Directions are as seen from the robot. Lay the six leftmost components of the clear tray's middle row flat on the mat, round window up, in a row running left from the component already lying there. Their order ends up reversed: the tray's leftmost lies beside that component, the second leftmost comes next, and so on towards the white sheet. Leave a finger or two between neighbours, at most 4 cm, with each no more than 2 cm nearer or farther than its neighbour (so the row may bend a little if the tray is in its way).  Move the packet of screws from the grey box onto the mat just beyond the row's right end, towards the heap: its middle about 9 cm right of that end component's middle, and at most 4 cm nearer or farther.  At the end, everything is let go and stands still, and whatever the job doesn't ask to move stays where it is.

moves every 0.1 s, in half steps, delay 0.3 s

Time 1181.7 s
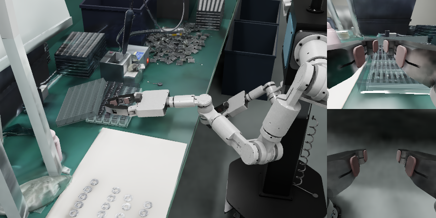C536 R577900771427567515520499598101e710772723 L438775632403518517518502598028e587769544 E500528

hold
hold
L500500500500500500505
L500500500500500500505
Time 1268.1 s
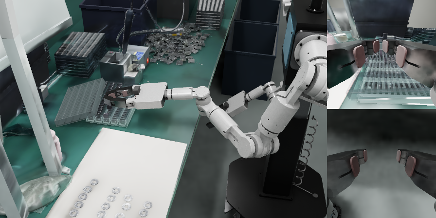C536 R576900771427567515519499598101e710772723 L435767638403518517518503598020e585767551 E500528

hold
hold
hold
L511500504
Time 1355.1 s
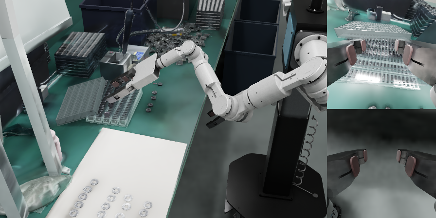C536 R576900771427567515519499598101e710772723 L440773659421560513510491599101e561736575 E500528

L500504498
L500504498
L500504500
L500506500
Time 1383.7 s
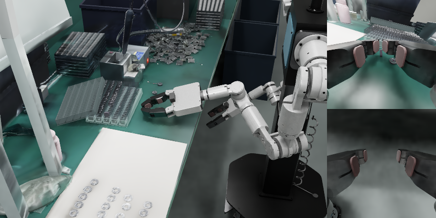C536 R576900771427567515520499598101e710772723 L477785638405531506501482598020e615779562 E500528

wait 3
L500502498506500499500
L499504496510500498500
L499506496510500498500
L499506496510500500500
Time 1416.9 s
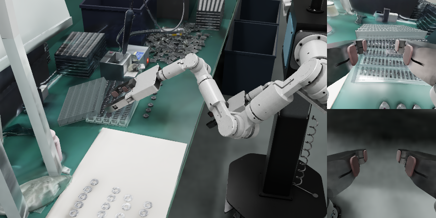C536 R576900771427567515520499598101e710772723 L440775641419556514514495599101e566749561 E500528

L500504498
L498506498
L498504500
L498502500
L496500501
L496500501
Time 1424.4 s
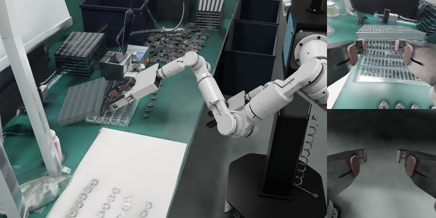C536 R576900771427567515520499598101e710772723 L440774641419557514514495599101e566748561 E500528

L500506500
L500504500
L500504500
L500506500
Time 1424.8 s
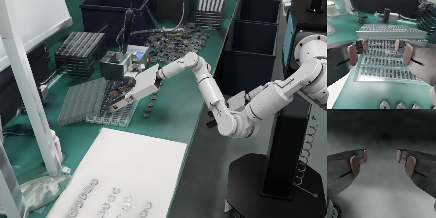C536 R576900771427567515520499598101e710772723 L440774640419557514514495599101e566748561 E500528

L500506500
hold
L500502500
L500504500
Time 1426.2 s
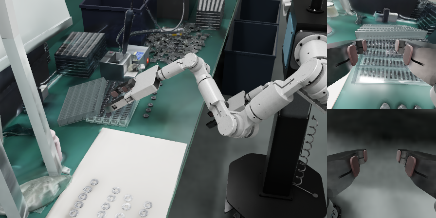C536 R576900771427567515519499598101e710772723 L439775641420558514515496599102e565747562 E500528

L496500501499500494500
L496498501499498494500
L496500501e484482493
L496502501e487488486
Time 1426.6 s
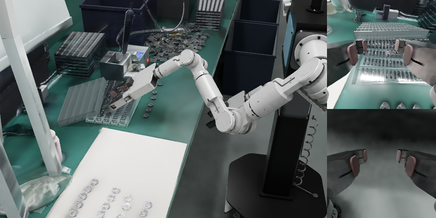C536 R576900771427567515519499598101e710772723 L438775641422561514515497599101e563744563 E500528

L496500499
L496502501
hold
hold
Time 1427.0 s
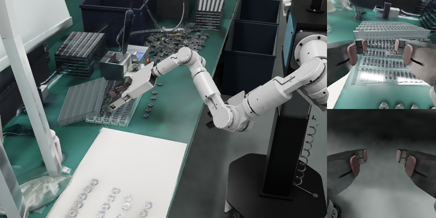C536 R576900771427567515519499598101e710772723 L438776642423563513514496599102e561741563 E500528

L502500500
L504498499
hold
hold
L498502500
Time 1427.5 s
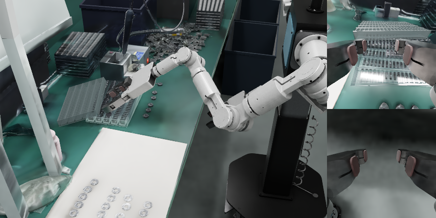C536 R576900771427567515519499598101e710772723 L437776641423563513513496599102e561741563 E500528

L498502500
hold
hold
hold
L504498499
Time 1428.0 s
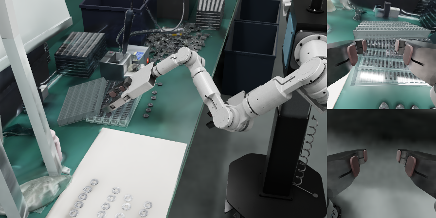C536 R576900771427567515519499598101e710772723 L438776641423563513514496599101e561741563 E500528

hold
hold
L498502500
L496504501
Le496498491
Le496498491
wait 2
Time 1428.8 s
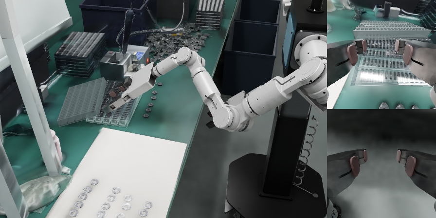C536 R576900771427567515519499598101e710772723 L437776642423563513513496599102e561741563 E500528

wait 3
L502498498
L504496497
L498492500
L494490501
L492486502
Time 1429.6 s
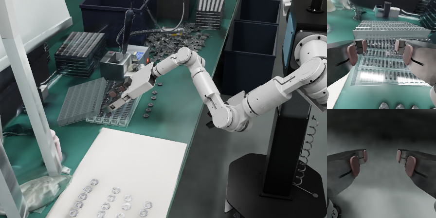C536 R576900771427567515519499598101e710772723 L437776641423563513514496599101e561740562 E500528

L490484502
L492484500
L494484501
L500490500500502502500
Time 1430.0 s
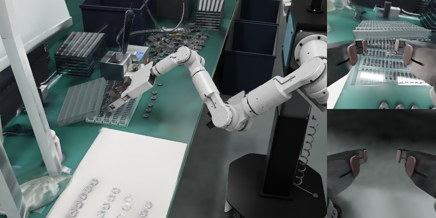C536 R576900771427567515519499598101e710772723 L437775641424563513513496599101e560739563 E500528

L504494499
L504496499500500502500
L504496499
L506498499500500502500
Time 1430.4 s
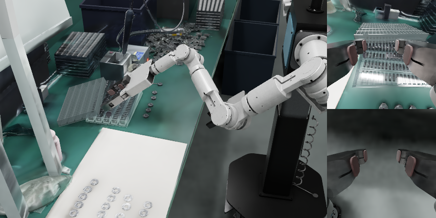C536 R576900771427567515519499598101e710772723 L436773642424563513514495599101e559739563 E500528

L504496501
L504500499498500502500
L504496499
L506500501500500502500
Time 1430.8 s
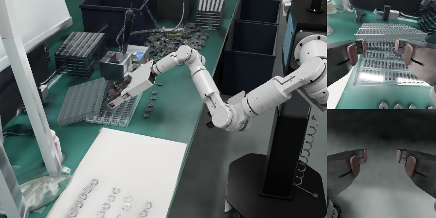C536 R576900771427567515519499598101e710772723 L437773641423562513514495599101e560740562 E500528

L504500499
L504500499501500504500
L504498499
L506502499
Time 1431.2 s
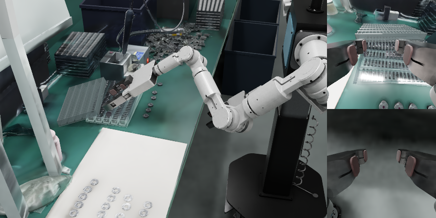C536 R576900771427567515519499598101e710772723 L438773641422561513513496599101e561741562 E500528

hold
Le506508499
Le506508499
hold
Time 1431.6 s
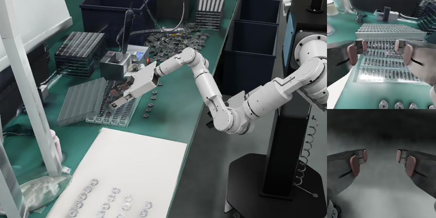C536 R576900771427567515519499598101e710772723 L439773641421560513513496599101e562743561 E500528

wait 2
L500502500
L500504502
L498506502
L498504500
L500504500
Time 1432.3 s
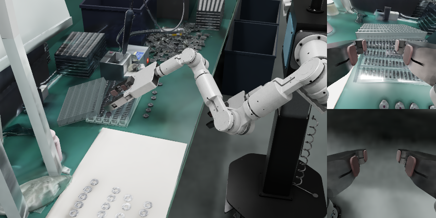C536 R576900771427567515519499598101e710772723 L439773641421560513513496599101e562743561 E500528

L500506500
L500506500
L500504498
L500504498
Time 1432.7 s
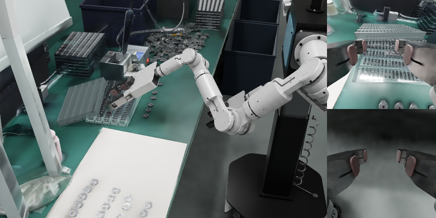C536 R576900771427567515519499598101e710772723 L439774642421560514514496599101e562744561 E500528

L500506500e508510500
L500506500e508512500
L502504500
L502504500
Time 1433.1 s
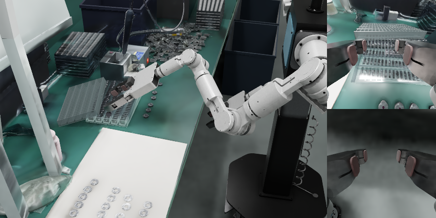C536 R576900771427567515519499598101e710772723 L439775641421559513514496599101e563744561 E500528

L500504500
hold
hold
hold
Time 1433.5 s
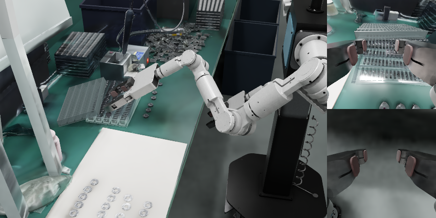C536 R576900771427567515519499598101e710772723 L439775641420559513514496599101e563745562 E500528

hold
L498504500
L498506500
L498504500499500496500
L498502500
L496500503502500498500
L496502501499500496500
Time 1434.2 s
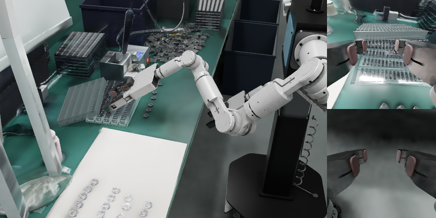C536 R576900771427567515519499598101e710772723 L438775642421560514514497599102e563745562 E500528

hold
L496500501499500496500
hold
L498500500
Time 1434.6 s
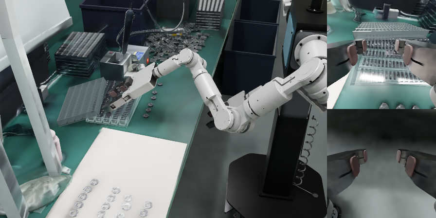C536 R576900771427567515519499598101e710772723 L438776642423562513514497599102e562742563 E500528

L498502500
L498502500e494494491
Le494494491
hold
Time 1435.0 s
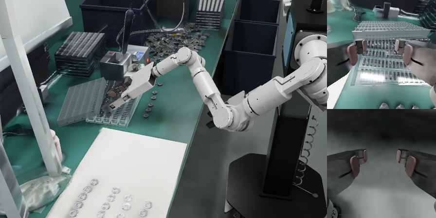C536 R576900771427567515519499598101e710772723 L437776642423563513514497599101e561741563 E500528

L502500500
L502498500
hold
hold
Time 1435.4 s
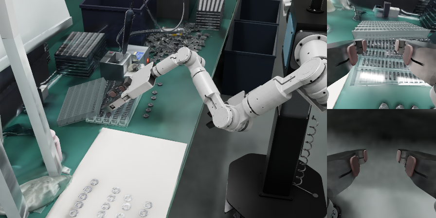C536 R576900771427567515519499598101e710772723 L437776642423563513514496599101e561741563 E500528

hold
L498502502
hold
hold
L502498498
L504496499
L502498502
hold
L500500498
L498502498
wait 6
L502498500
L502496500
L498492500
L494488501
L492486502
L492486500
L494484499
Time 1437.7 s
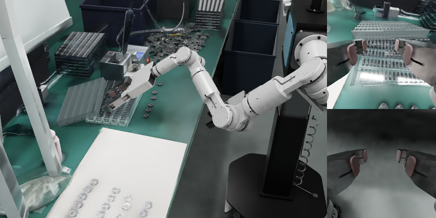C536 R576900771427567515519499598101e710772723 L437776642424563513514496599102e560740563 E500528

L494482501
L500490500
L504494499500500502500
L504496499
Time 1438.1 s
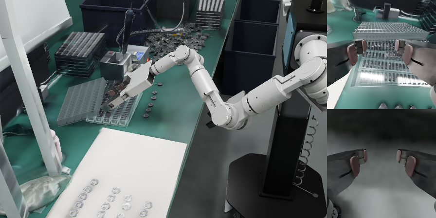C536 R576900771427567515519499598101e710772723 L436773642424563513513496599101e560739564 E500528

L506498499500500502500
L506496499
L506498499500500502500
L504496499
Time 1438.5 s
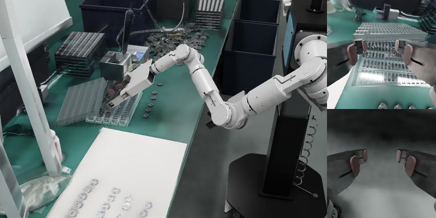C536 R576900771427567515519499598101e710772723 L436773642423563513513496599101e560739564 E500528

L504498499498500502500
L504498499499500504500
L506500499
L506502497500502502500
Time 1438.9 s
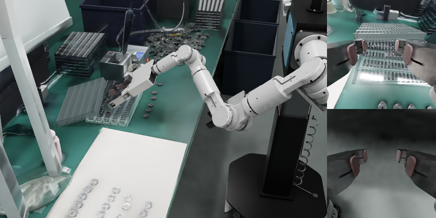C536 R576900771427567515519499598101e710772723 L437773642422562513513496599101e561740563 E500528

L504500497501502504500
L506500497
hold
hold
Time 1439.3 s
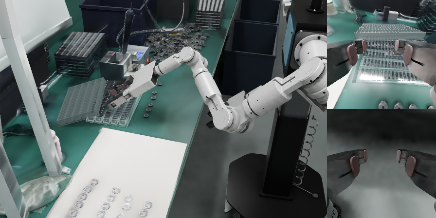C536 R576900771427567515519499598101e710772723 L439773642421560514514496599101e561742562 E500528

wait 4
L500502498
L497504496
L497506496
L499506496
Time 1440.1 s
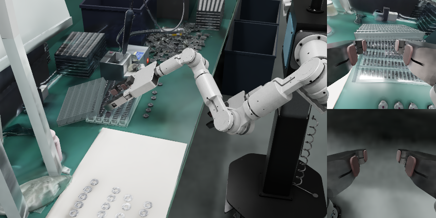C536 R576900771427567515519499598101e710772723 L439773642421559514514496599101e562743561 E500528

L499502496
L500504498
L500504500
L500506500
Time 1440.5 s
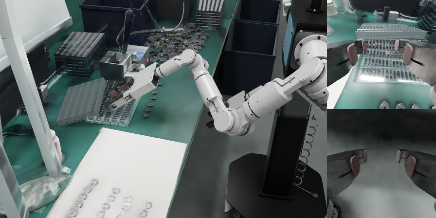C536 R576900771427567515519499598101e710772723 L439774641421560514514496599101e562744560 E500528

L500504500e507508507
L500504500e507508507
L500506500
L500506500
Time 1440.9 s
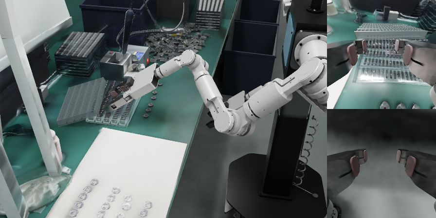C536 R576900771427567515519499598101e710772723 L438774641421559514514496599101e563744560 E500528

hold
L500504498
L500504500
L500504500
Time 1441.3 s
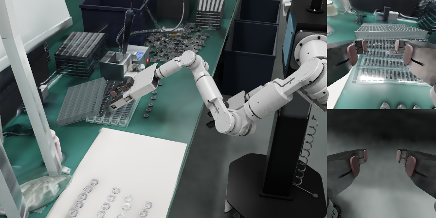C536 R576900771427567515519499598101e710772723 L438775641420559514514496599101e563745561 E500528

hold
hold
hold
L502504502
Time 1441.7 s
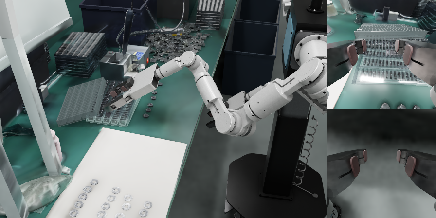C536 R576900771427567515519499598101e710772723 L438775641420558514515496599102e563745561 E500528

L501504504499498496500
L500504502
L498500502501500496500
L498502500501500494500
L496500501501500494500
L496500501499500494500
L498502500499500494500
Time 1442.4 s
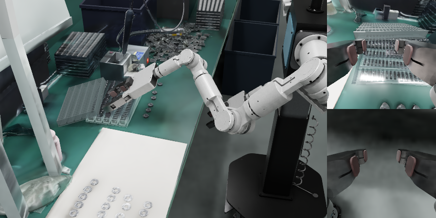C536 R576900771427567515519499598101e710772723 L438775641422561514514496599101e562743562 E500528

L496500503499500494500
hold
L498500500e490488492
Le491492487
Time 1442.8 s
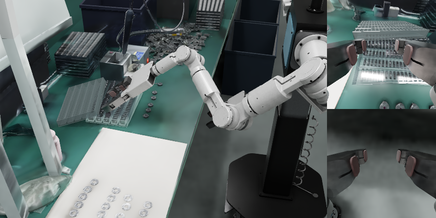C536 R576900771427567515519499598101e710772723 L437775642425565513515497599102e560740564 E500528

L498502498
hold
hold
L502500500
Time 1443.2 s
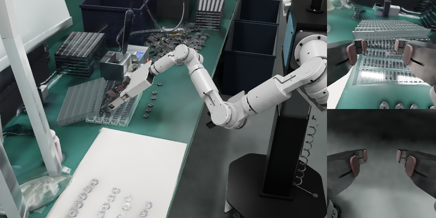C536 R576900771427567515519499598101e710772723 L437776642425565513514496599102e559738563 E500528

L504498499
hold
hold
L498502500
L496502501
